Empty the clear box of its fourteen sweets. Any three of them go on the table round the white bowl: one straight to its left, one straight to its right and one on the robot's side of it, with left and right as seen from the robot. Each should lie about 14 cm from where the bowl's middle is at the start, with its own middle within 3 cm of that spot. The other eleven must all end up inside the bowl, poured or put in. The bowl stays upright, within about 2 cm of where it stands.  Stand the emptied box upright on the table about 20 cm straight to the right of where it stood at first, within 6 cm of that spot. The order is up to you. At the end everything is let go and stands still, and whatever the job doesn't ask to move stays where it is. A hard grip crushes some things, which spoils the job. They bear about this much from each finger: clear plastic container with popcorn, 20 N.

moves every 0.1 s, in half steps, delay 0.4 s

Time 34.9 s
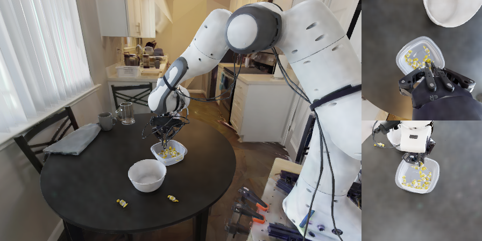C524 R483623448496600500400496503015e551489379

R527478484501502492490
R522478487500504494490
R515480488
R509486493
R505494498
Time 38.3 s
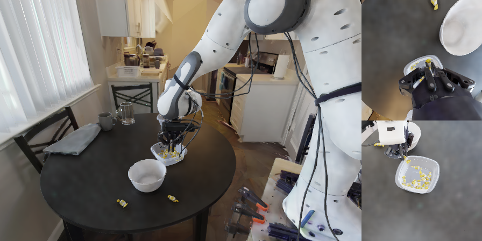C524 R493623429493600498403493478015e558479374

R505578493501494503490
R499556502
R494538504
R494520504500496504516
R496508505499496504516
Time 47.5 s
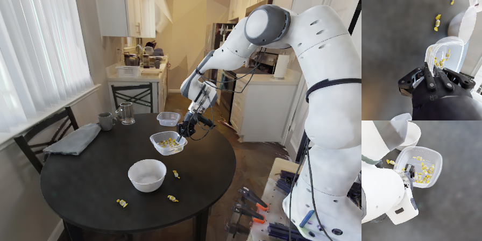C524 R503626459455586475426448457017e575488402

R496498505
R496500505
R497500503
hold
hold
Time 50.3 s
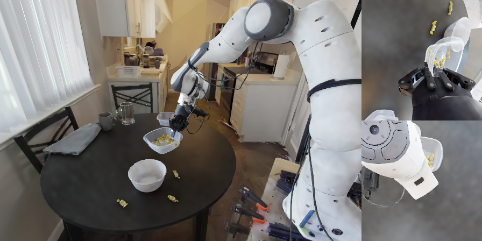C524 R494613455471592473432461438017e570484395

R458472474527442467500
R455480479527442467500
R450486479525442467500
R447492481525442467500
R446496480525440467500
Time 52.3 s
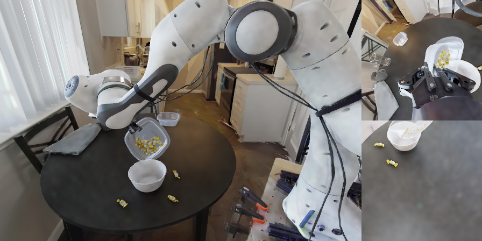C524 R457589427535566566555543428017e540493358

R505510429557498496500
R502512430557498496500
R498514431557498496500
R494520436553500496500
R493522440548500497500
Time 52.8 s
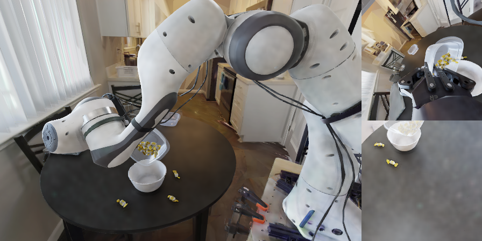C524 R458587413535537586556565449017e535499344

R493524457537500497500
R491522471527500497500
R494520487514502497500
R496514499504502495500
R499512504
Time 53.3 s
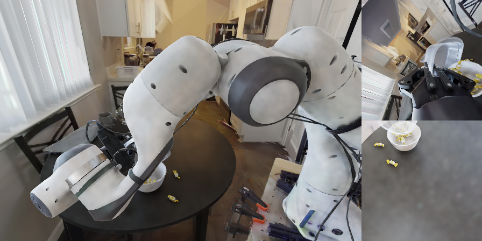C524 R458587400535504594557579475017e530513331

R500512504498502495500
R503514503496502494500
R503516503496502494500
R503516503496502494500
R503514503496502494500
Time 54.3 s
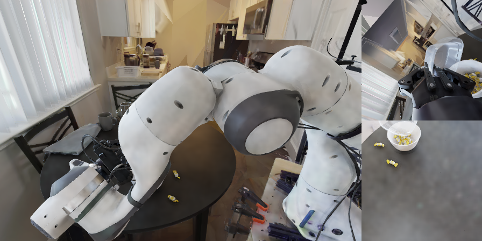C524 R457589397534494594557580484017e528522328

R503502497
R505500498
R504500500
R504498500
R504498500
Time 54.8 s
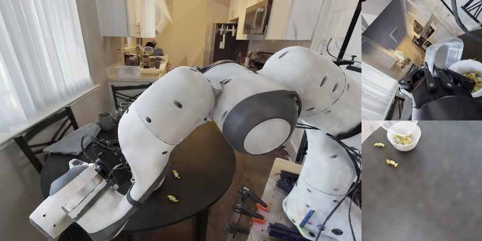C524 R457589397535495594558580483017e528523328

R504498500
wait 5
R508490507496502505500
R512482513494506511500
R528458534487514525500
R543438550480522537500
R561420576469530555500
R574412594460536566500
R591446611455540575500
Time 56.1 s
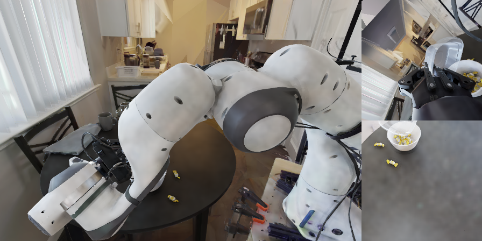C524 R458588398537498593556581480016e529520330

R605482620454542579500
R616536624455542581500
R622574624457542580500
R627598624458544578500
R628604622458544578500
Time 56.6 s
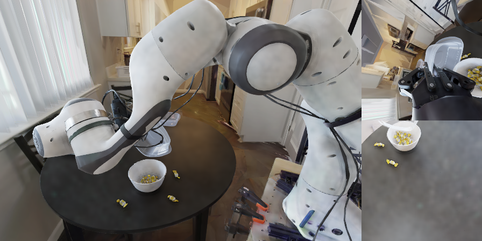C524 R468575413553530579519587454016e536499342

R624602621458546578500
R619596621460546579500
R616590620461546577500
R611586622461544577500
R607586625461542575500
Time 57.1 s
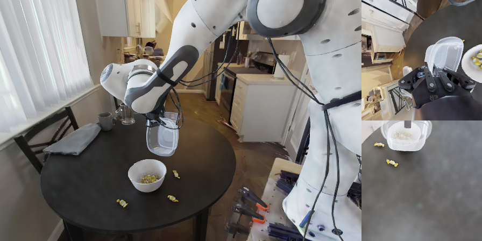C524 R488587439546575548463565434016e553480361

R603584630461542575500
R600586633462540573500
R595592642464540574500
R589600646465540570500
R582608652467540571500
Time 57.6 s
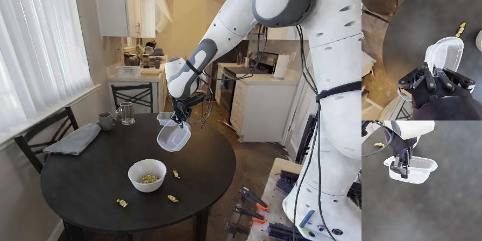C524 R510604463511599512420516442016e568476379

R558620626473530556500
R535630601480520542500
R505624566488510526500
R485612539495502513500
R478586524498500506500
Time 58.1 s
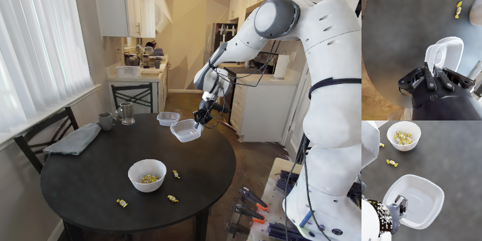C524 R531618485465593491411464470016e583484402

R484566520
R495544519
R503532520
R506526517
R507524515
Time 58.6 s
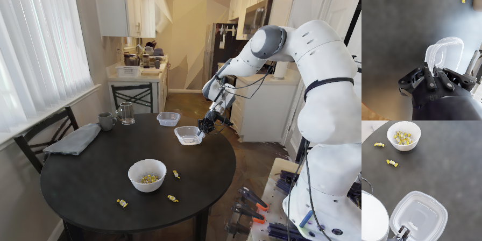C524 R534635493451586486416450481016e590500416

R508526514
R508526512
R508524512
R508520512
R507512509
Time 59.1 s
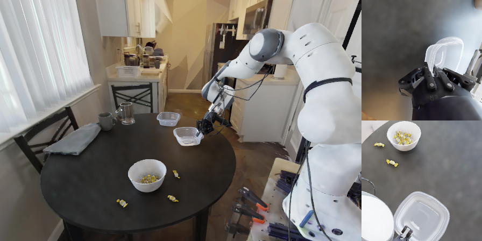C524 R533637494451586486416449481016e589502417

R504504506
R504502501
hold
hold
R501502496
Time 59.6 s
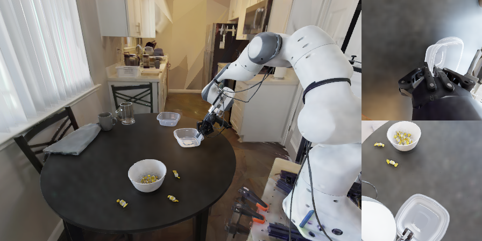C524 R534640495451586487416449480017e589505419

R503502497
R503502497500500500520
R501500496500500500520
R501500496500500500518
R499498497500500500508
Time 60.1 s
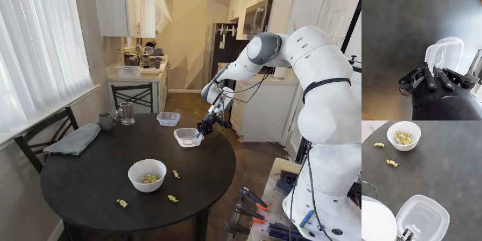C524 R534640495451586488416450479017e589505419

R506482500
R513470500
R531434503
R548398503
R524380451500496494500
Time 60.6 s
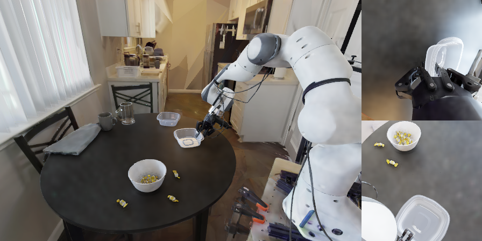C524 R534641495452587488416450480037e589505418

R495374398500494487500
R460394342501492481500
R440416311501492475500
R436446297502494471500
R441468297505494470500
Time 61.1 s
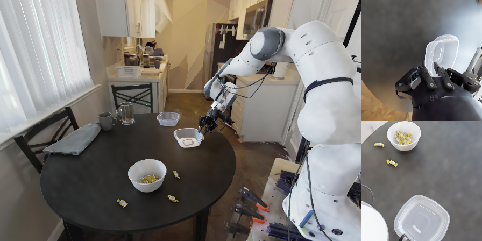C524 R538631498452587491415451479037e589498415

R450482302505496470500
R453488310506496472500
R451490316506496472500
R449490321507496475500
R446488329507496475500
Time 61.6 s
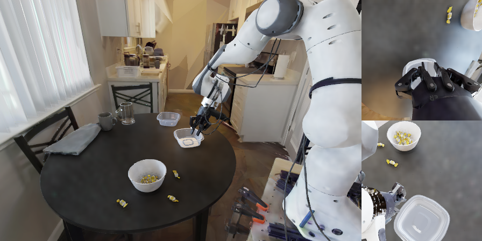C524 R523621468464593490412462473037e581481398

R448488336508496477500
R458488361508498479500
R467488383506500483500
R483488419505502487500
R493488449503502491500
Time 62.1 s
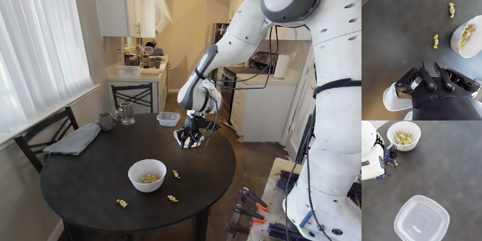C524 R509623435479597492408477468037e573474382

R505486476503502492500
R510486491
R511486498
R511486498
R510486495
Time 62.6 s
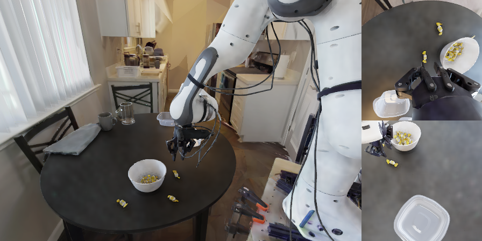C524 R501623415487599494407486465037e568472372

R509488493
R507490492
R505494493
R502498494
hold
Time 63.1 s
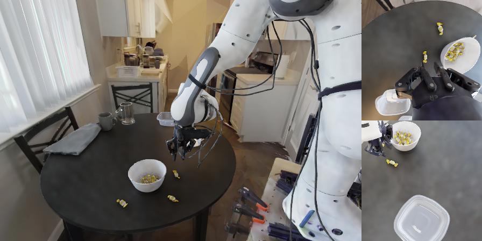C524 R502622415488599496407488466037e568471371

hold
hold
hold
R497502501
R497502503
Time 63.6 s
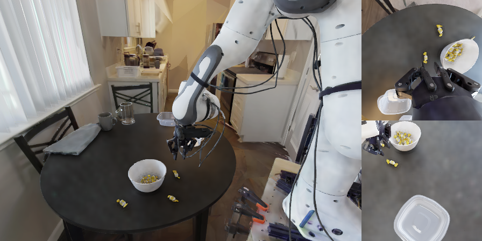C524 R503621414489599495407488466037e569470370

R497502503
R497502503
R497502503
R497502503
R497502503
R497502503
R497502503
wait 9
R498510499500496500491
R495520502502494501491
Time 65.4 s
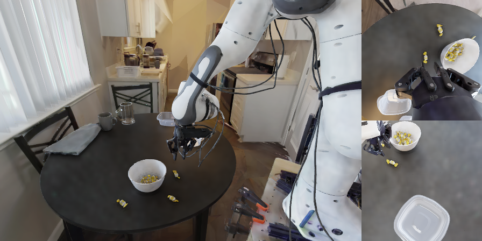C524 R502621415489599495407488466037e569471371

R492548505503488499493
R485572512503484499500
R484588513504486500500
R482594513504490501500
R485578512504494501500
R488558510504496501500
R488532510505498504500
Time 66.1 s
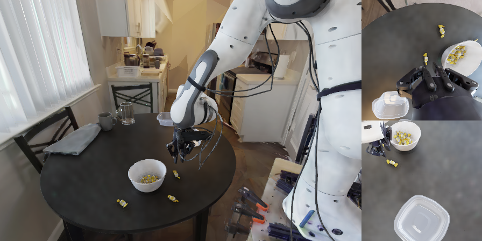C524 R502626414491599494408489462027e566474373

R490514509505498504500
R493504508505498504500
R495500507505498504500
R497498508
R498500506
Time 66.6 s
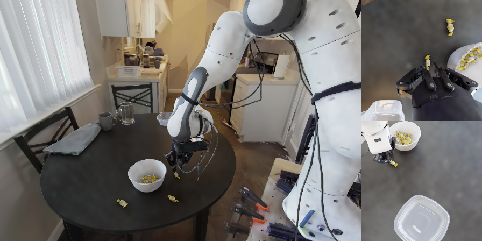C524 R501639414492600494409491460027e558481379

R499512504
R500526500
R501534496
R499536497
R496530499
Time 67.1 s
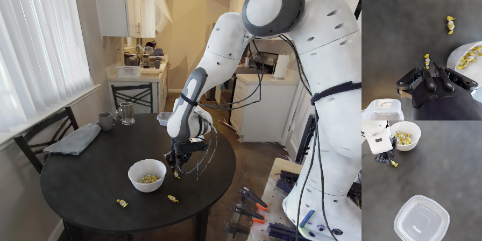C524 R500639415491599495409490459027e558482379

R493524502
R493516502
R495510502
R495506502
R497504503
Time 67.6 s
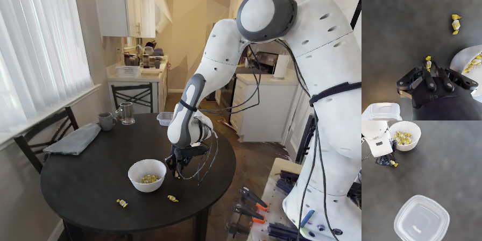C524 R500644415491600496410490458027e556485381

R497502503499502502473
R497500503499502502473
R497500501499500502476
R497500501500500500486
R498502499500500500486
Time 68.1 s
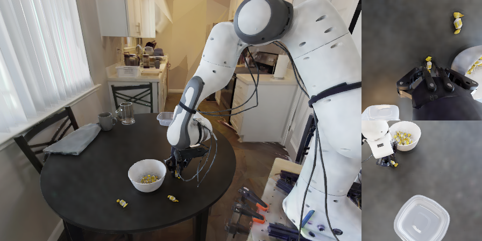C524 R500645415491600496410490458026e555486381

R500502500500500500486
hold
hold
hold
hold
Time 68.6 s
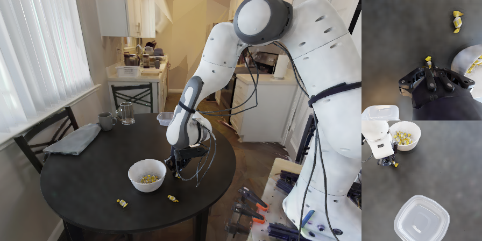C524 R499645415490599496410490459014e555486382

R503486499
R502470501
R494448515498500499490
R487426529494500498490
R487428536492500497490
R489438536492500497490
R499460525495498496490
R508476512496498494490
R512486502498498495490
R513488499498498495490
R513488499498498495490
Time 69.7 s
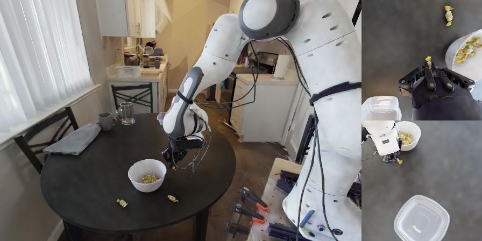C524 R495637420489599494409487460014e557483381

R513488499498498495490
R511488500
R508488501
R504490500
R503494497
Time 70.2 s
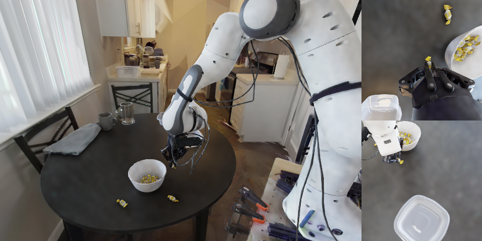C524 R495637421489599493409487460014e558483381

R501498496
R502502494
R503504497
R503504497
R503502499
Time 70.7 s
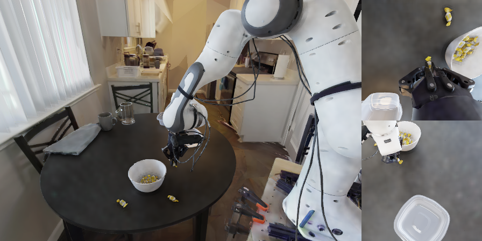C524 R496635422491599492410488458014e559482381

hold
hold
hold
hold
R491500514
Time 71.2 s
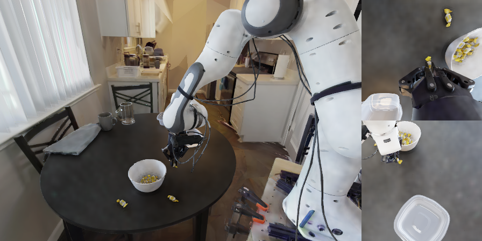C524 R496635421491599492410489459014e559482380

R482502525498500499490
R462514546496500500490
R445528563492500499490
R446550553492500499490
R458568540492498499490
R473572522494498500490
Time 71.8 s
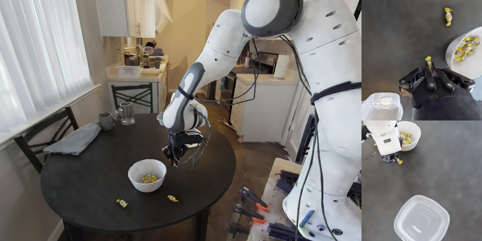C524 R496635422491599492409489459014e558483381

R479564511
R482544508496498500516
R480526508497498503516
R480516508497498503516
R483512506499498504507
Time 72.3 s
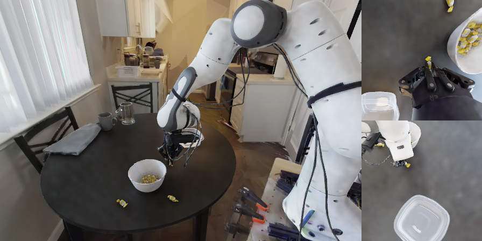C524 R491640428492599490409489460014e555488385

R485502507
R489490507
R492456510
R498424512
R506386513
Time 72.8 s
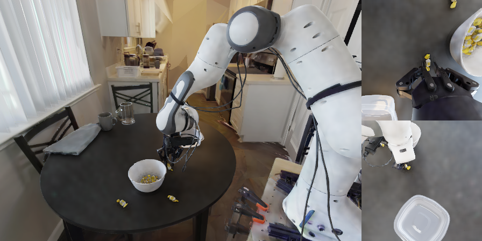C524 R490643429493599490409489460030e553491386

R514358514
R520362510
R525376503
R525412496
R524442492
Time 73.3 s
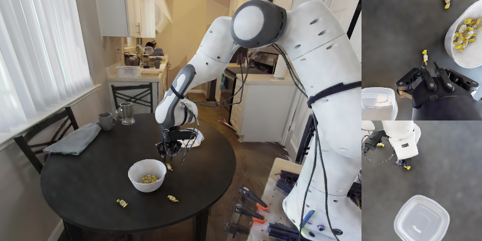C524 R488634432491599490409488460030e556487384

R521472491
R516488491
R514498492
R511498493
R508498495
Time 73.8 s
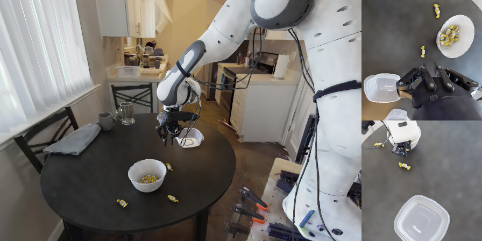C524 R489614434491599490410487459030e564477379

R508496495
R508496496
R505496498
R505496498
hold
